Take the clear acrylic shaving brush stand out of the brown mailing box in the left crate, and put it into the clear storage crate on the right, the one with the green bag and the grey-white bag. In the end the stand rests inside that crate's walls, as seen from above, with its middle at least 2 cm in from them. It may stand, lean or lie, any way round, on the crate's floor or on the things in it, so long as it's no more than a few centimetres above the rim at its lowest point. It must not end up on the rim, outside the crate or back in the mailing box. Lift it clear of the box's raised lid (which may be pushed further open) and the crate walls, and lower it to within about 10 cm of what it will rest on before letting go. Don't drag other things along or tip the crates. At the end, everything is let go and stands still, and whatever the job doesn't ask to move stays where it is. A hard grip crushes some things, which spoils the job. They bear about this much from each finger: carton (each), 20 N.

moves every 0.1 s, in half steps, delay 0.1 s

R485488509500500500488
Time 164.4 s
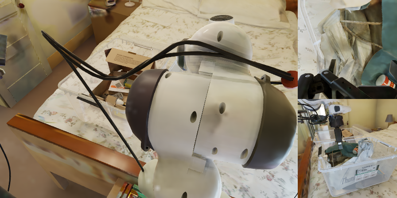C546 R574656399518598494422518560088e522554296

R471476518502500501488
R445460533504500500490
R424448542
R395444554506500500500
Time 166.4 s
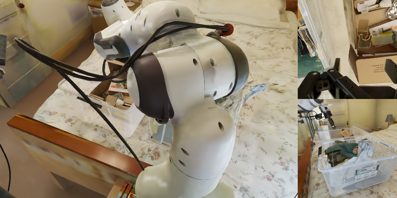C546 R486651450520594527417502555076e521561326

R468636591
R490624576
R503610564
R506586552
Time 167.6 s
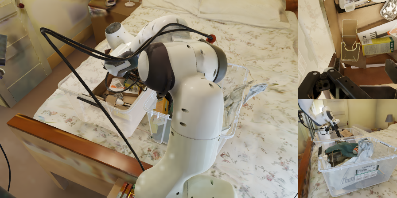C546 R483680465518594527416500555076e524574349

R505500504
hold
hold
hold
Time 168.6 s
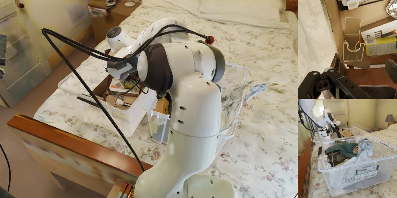C546 R487688467521594527417502556076e523577353

R513592531
R507574529
R504560526
R507544518
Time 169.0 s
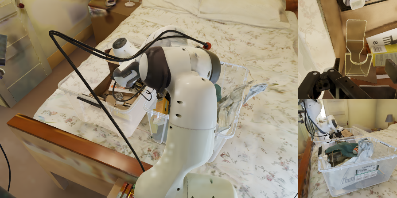C546 R490702470520594527417502556076e524584359

R512532512
R508518508
R505508504
hold
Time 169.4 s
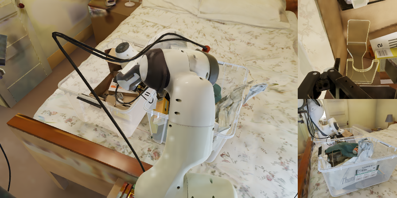C546 R491706471520594527417502556076e524587361

R497498503
R497498503
R497498501
hold
hold
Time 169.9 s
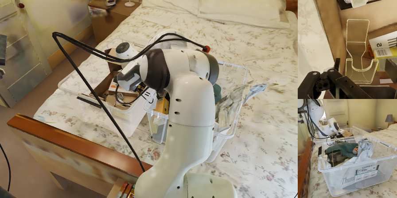C546 R491706472519594528417501555076e524587362

hold
hold
hold
R504500495500500500488
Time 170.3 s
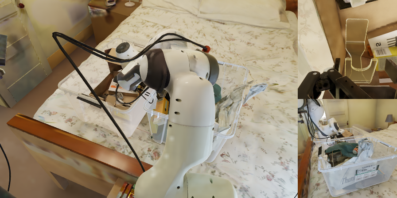C546 R491706472519594528417501555076e524587362

R508500492500500500488
R506500492500500500460
R506500492500500500460
R503498493500500500460
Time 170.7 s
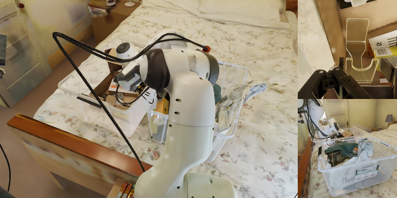C546 R491706472519594528417501556054e524587362

R503498493500500500460
R503498493500500500460
R503498493500500500460
R503498493500500500460
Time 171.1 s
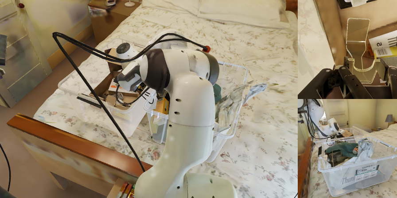C546 R491706472519594528417500556049e524587362

R503498493
R503498493
R503496493
R502498494
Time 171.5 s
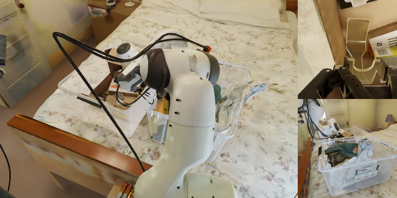C546 R492706472519594528417500555049e525586361

R506490492
R510482491
R509468489
R506454490
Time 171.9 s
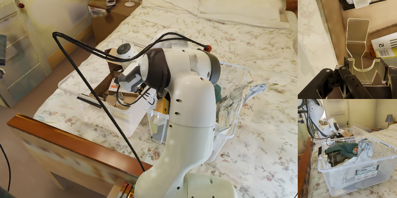C546 R493705470519594528417501556049e525585360

R497444481
R490438472
R479430452
R469424435
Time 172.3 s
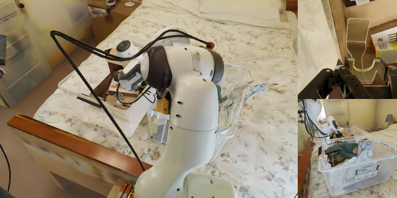C546 R492698468519593530416500555049e525580355

R462408415
R457394400
R463370402
R470350411
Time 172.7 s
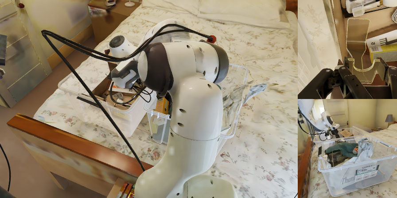C546 R485686457519594530417499555049e523571345

R480332433
R488324452
R492320466
R491322475497496501490
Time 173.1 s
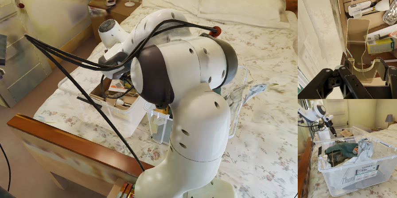C546 R484662449521593530418500557049e521562329

R497324477
R499324476497494501490
R527346455497494501490
R552366437499494502490
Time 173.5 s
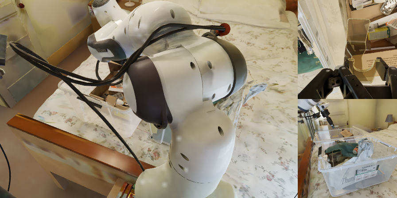C546 R486641446523592531418501557049e519557317

R583410416499494502490
R605444399499494502490
R619474387500494500490
R620486385504492502490
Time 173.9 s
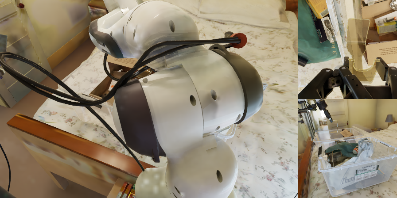C546 R499628435524592531418502558049e517555300

R616490388506492502490
R614490389507492503490
R608492393507490503490
R603494398507490503490
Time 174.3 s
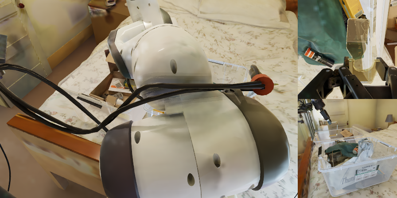C546 R524629417526592531419503559049e516558278

R592498411507490505490
R583500422507490505490
R567502439507488505490
R557500452505488504490
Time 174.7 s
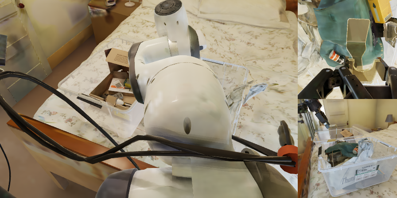C546 R541632403525591532419502559049e515562263

R544498468506490502490
R536494481506490502490
R519486495504490502490
R506480507504490502490
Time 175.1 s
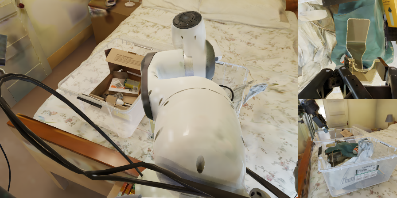C546 R548635396524592532419501558049e515566257

R498474514504492500490
R495472517504492500490
R494474519504492500490
R494474519504492500490
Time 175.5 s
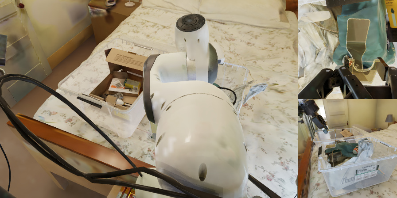C546 R548635396524591533418501557049e515566256

R495476517502494501490
R495480513
R496484509
R498492506
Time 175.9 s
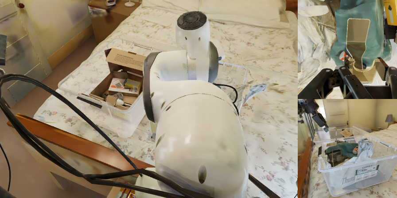C546 R548632398523591536416499555049e515566256

hold
R498506499
R498506499
R500504500
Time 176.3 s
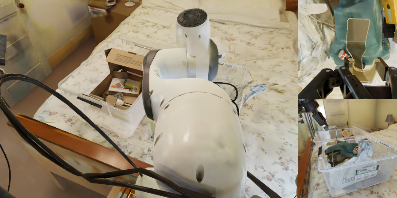C546 R547632398523591535416500555049e515566256

hold
hold
hold
hold
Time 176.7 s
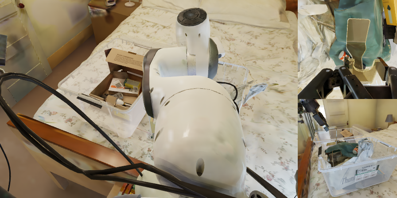C546 R548632398522591534416500555049e515566257

hold
R499506502502498501490
R500510506
R500510506
R500514511
R500516515504496502490
R500514515504496502490
R499518513504496502490
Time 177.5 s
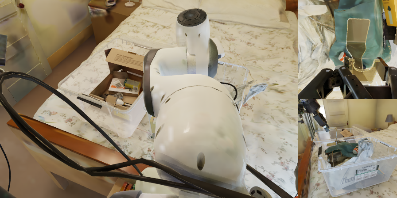C546 R548633399522592534416500555049e515565258

R501520509
R500522506504496500490
R500526506506496500490
R500528504506496500490
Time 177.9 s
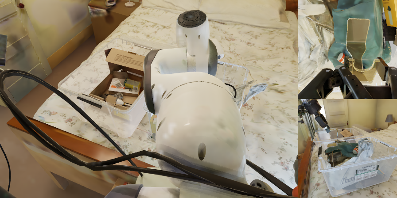C546 R548635400522592533416500554049e515564259

R501530503
R500530500
R502528501
R500500500500500500490
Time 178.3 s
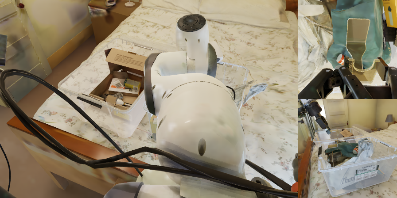C546 R547637400521591534416499554049e516564260

hold
hold
hold
hold
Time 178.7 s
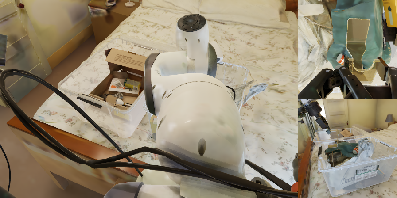C546 R548637400521592534416500554049e516564260

R500502500500500500525
R500502500500500500525
R500502500500500500525
R500500500500500500519
